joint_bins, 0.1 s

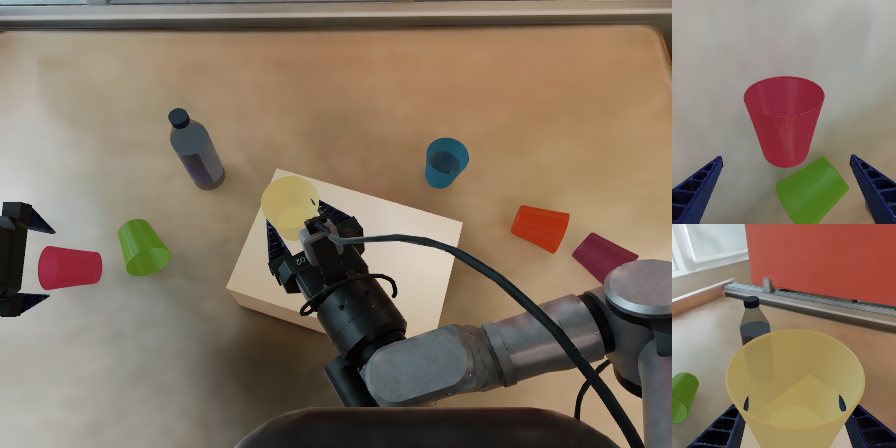R joints -64 -37 93 -121 31 73 10, 420 62 227, 85 49 -17, 50 -87 0, 69. L joints -22 47 18 -77 48 94 14, 389 478 103, 20 -4 -98, 98 0 21, 103. Camera 147 3 850, 38 -1 -93, -2 -100 0

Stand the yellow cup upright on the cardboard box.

129 129 128 129 129 127 129 70 128 128 128 128 128 128 128 255
